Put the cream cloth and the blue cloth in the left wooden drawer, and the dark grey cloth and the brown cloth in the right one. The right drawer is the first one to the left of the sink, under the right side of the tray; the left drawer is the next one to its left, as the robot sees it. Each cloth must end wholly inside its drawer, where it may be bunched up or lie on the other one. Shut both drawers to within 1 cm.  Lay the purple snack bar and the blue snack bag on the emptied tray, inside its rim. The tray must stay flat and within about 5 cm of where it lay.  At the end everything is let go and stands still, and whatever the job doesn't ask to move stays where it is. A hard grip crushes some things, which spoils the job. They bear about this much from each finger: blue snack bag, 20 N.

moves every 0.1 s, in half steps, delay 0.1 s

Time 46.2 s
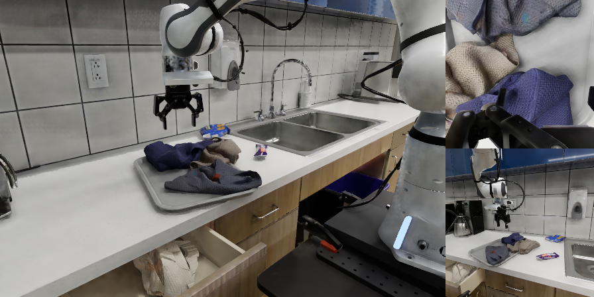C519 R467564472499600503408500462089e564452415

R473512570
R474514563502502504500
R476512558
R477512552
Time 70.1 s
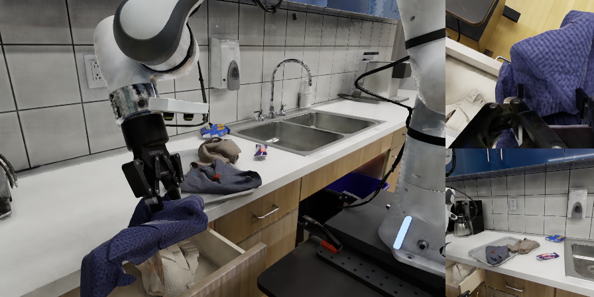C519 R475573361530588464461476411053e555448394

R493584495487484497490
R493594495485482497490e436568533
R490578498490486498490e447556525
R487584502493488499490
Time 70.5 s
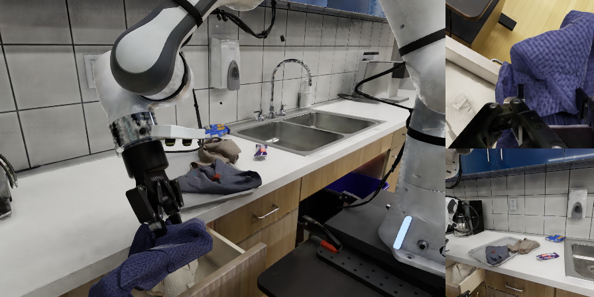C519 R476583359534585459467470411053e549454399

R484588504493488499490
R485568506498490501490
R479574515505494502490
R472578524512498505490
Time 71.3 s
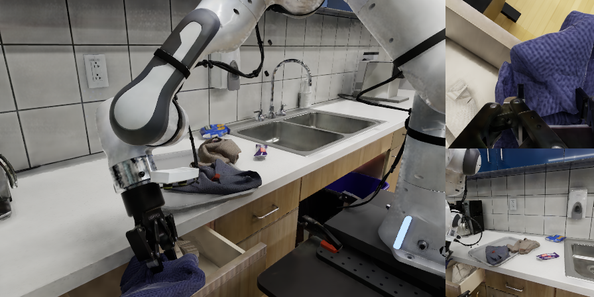C519 R471606363532586460470469410053e538468403

R480554526550526515490
R485546528551528516490
R492546529552530518490
R497540529550530519490
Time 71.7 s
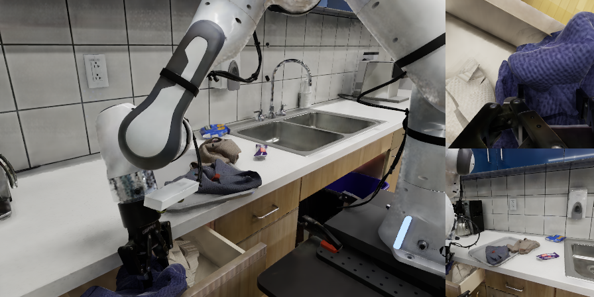C519 R466614367521594475461485409053e535469396

R499532530549532520490
R499526530549532520490
R497528529545532522490
R494526528540532522490
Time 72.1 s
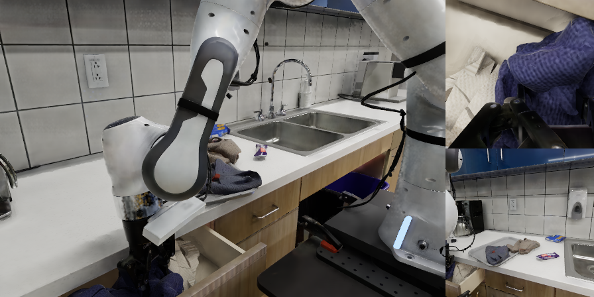C519 R464622371510599495448501415053e533468385

R495518521530524518490
R493520517523520515490
R495522516518516513490
R495524516513514511490
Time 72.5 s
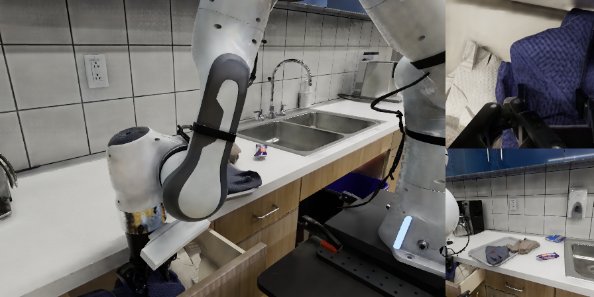C519 R462624374503600509439509421053e532469375

R496526513512512510490
R495524512510510511490
R494522510510510511490
R492522506509510509490
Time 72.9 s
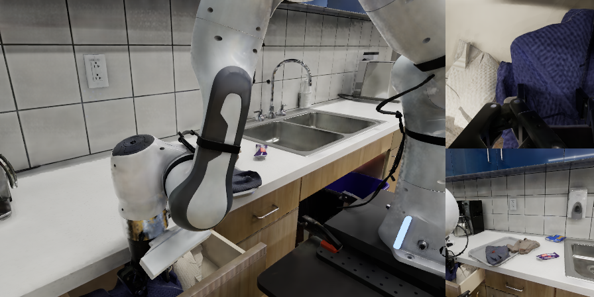C519 R461627377499599514433510426053e530471371

R493522504509508509490
R495518503507506505490
R496514500505504504490
R497512499
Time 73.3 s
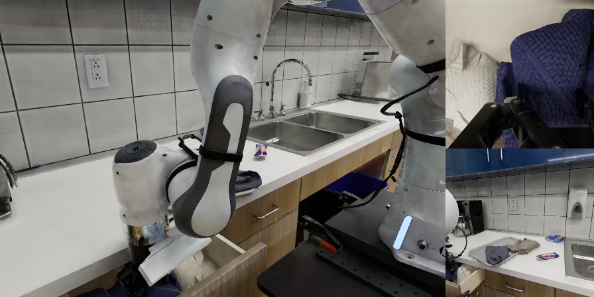C519 R461629378497598517431511429053e530473368

R498510501
R500510500
R499510498
R499508498
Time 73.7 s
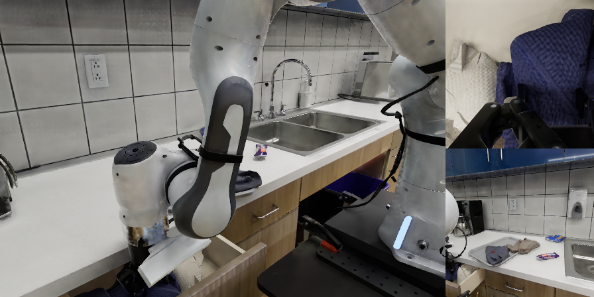C519 R461629378497598518430511429053e530473368

R499508498
R502506499
R502506499
R503506501
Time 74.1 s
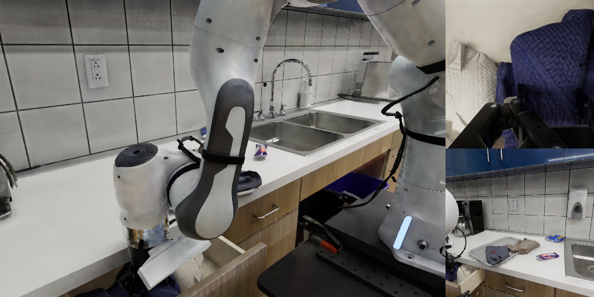C519 R460630378496598519430511430053e529473367

R503504501
R503504501
R503504501
R504498500500500500524
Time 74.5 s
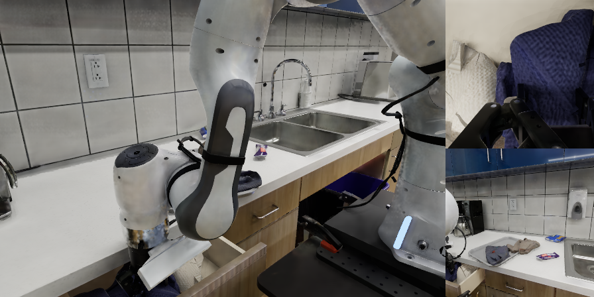C519 R460630378496598519430510430053e529473367

R505490497497500499524
R507484496497502499524
R509478495496502500516
R509464491493504499507
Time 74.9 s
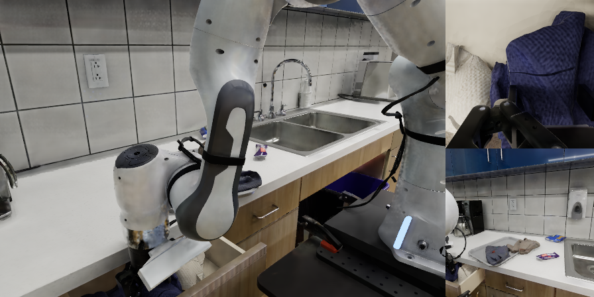C519 R460630378496598519430510430073e529473367

R512454489491504500500
R519432481487506500500
R528414472484508499500
R544388459482510500500
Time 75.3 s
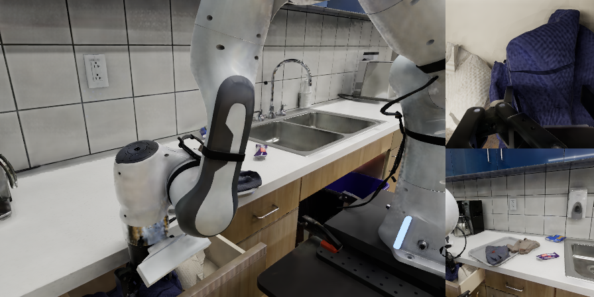C519 R460629378495598518429509430076e530473368

R558368450480508501500
R583362442486506494500
R576390456489502492500
R592394455494502488500
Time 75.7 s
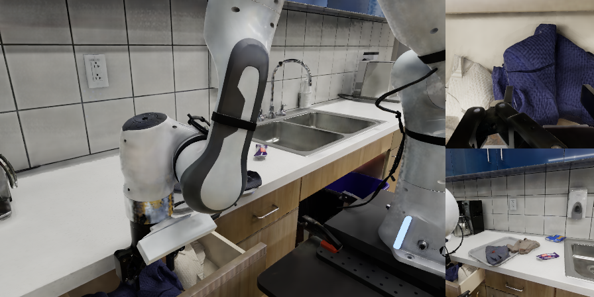C519 R463615371494599511425503434076e538461371

R607402454498502483500
R622400449502502477500
R601418460502502481500
R573436471500502487500
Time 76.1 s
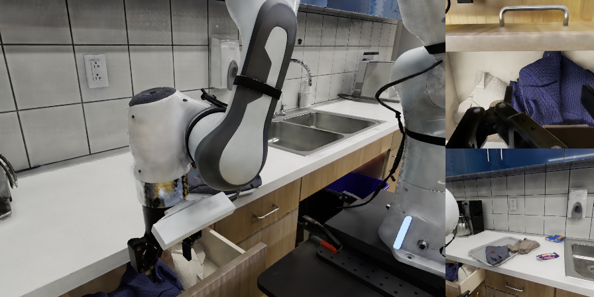C519 R474605366501599511425508434076e547452370

R549456486498502492500
R536470495499502494500
R529476496499502494500
R527476495
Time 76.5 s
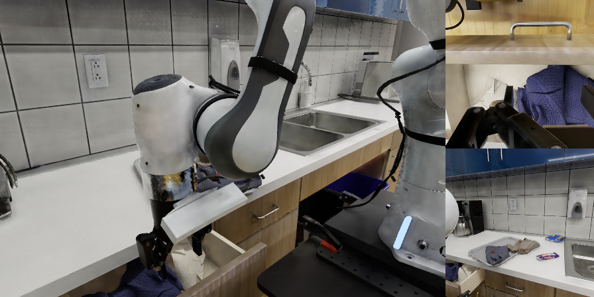C519 R479601364503599512425510435076e552448370

R521476494
R514480493
R509488495
R504496500
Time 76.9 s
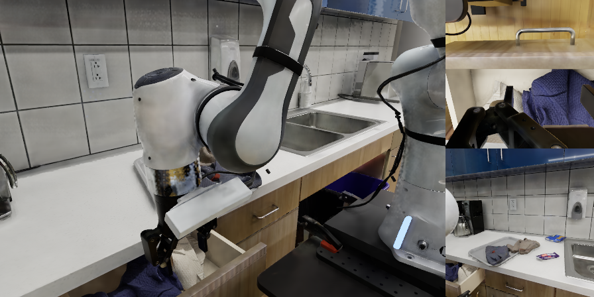C519 R481599363505599512424512436076e554447370

hold
R497506504
R495506503
R494504501
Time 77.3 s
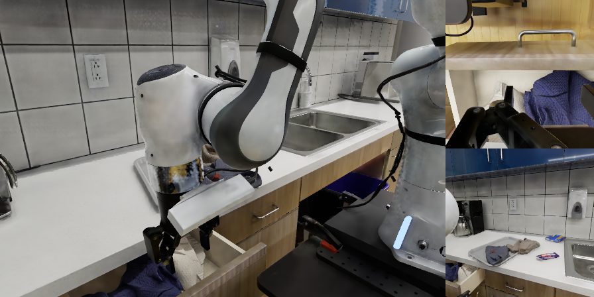C519 R482598363506599511425512435076e555446370

R495504498
R495504498
R495504498
R495504498
R495504498
R495504498
R495504498
R495504498
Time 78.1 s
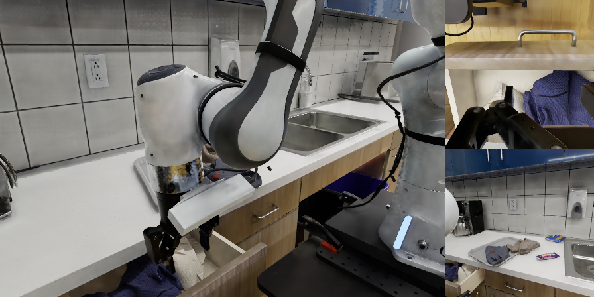C519 R482598363506599511425512435076e555446370

R496504500
hold
hold
hold
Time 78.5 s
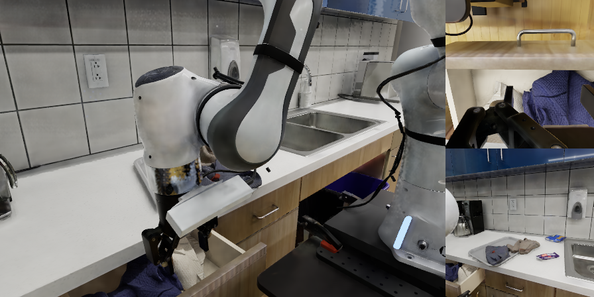C519 R482598363506599511425512435076e554446370

hold
hold
R522512486506498499460
R546526472512498496460
R562536464517498494460
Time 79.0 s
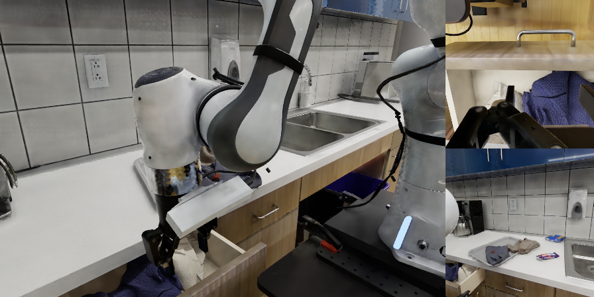C519 R482599362506599512425512435068e554447369

R563556465522498495460
R556570478526498498460
R543572491527500500460
R515578512527498504466
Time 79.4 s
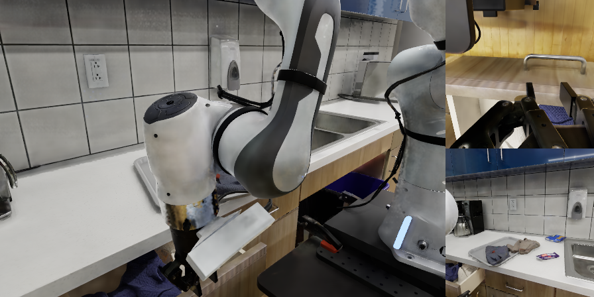C519 R491607356509597520428521434030e551450364

R486582530528498510476
R469574536526496511485
R450554552524496512495
R438534563524496512500
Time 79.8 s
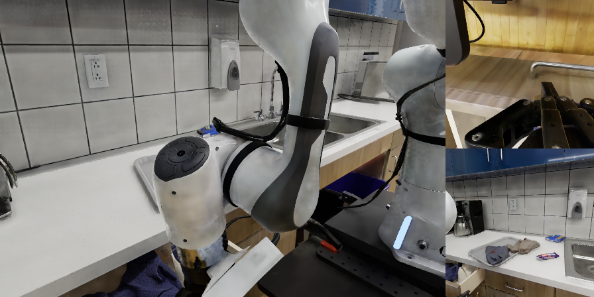C519 R492618358508595532428527436001e545456357

R432518569523494513500
R421508579524494512500
R415504589524494512500
R417504588524494512500
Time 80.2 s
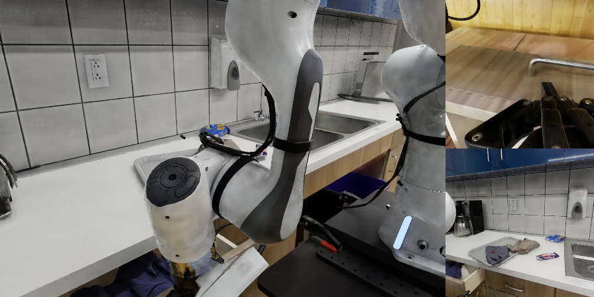C519 R486622366504592540429530436001e541462353

R416506590530492514500
R419508591532490515500
R427508580531492516500
R426512579535488520500
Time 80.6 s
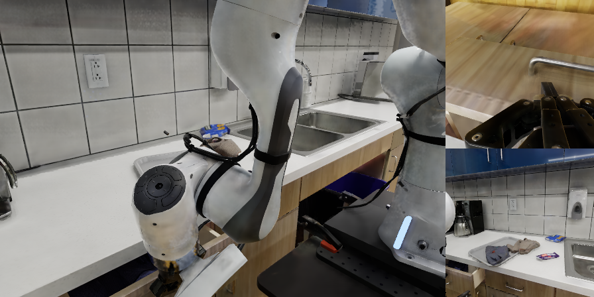C519 R476623377498587548430533437001e538467351

R424516580540486525500
R435514565534486523500
R434514561529488521500
R437510557523488518500
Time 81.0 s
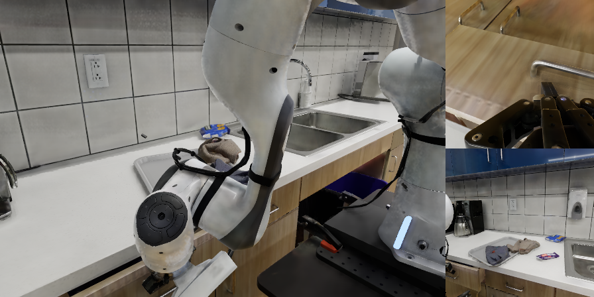C519 R469626386489579561430538439001e535475344

R438504554520490517500
R441500551514490515500
R447496545512492514500
R452494538508492512500
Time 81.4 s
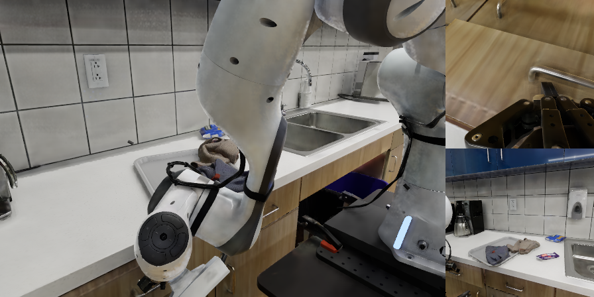C519 R463628392484573566431539440001e534482340

R461492529507494510500
R465492525507494510500
R466492522507494510500
R466492522505494511500
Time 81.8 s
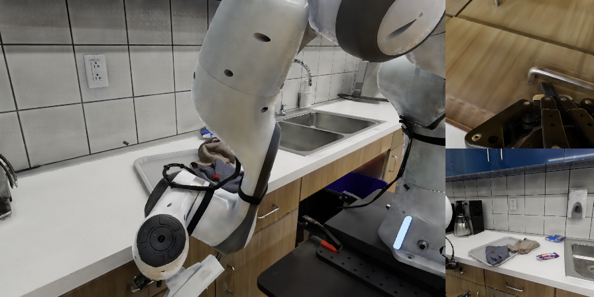C519 R460628396482571568431540440001e533485339

R467492524505494511500
R467492524505494509500
R467488524506494508500
R467486524506496508500
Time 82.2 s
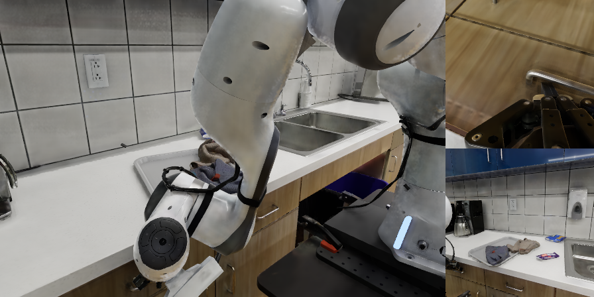C519 R460629396480570568431539440001e532486339

R468484525506496508500
R468484525506496508500
R468482525506496508500
R468482525506496508500
R468482525506496508500
R468482525506496508500
R468482525506496508500
R468482525506496508500
R468482525506496508500
R468482525506496508500
R488468508503498505500
R509454491499500503500
R529440474496500502500
R530442476
R560418469492504493500
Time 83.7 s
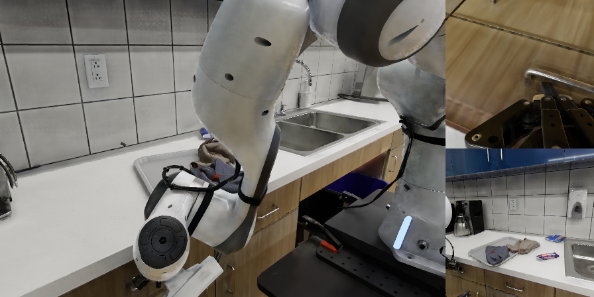C519 R460628395480571568431538439001e533484339

R587400469486508487500
R605376486481514476500
R616358499474518471500
R594386503476514476500
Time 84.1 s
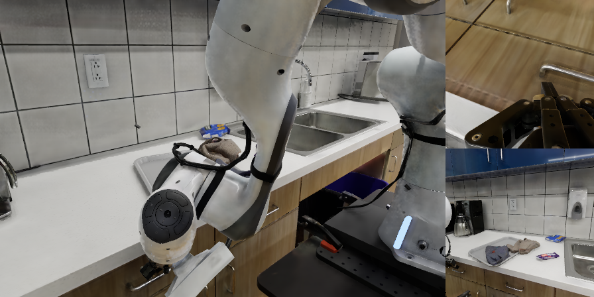C519 R466620392485574566430539440001e537475341

R594382512474512475500
R601382518472514472500
R617384527472516467500
R627384536469516466500
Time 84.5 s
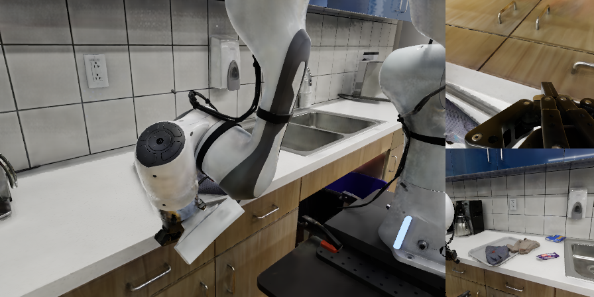C519 R479603395502583556430542442001e547455356

R621406543478510475500
R616430546487504484500
R611452546495502489500
R584470529496500493500
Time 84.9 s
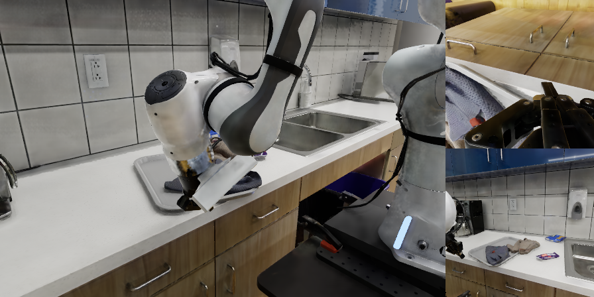C519 R493591403516587547431544442001e558444368

R577478537500498496500
R575480549503496496500
R581484562504496495500
R565484548
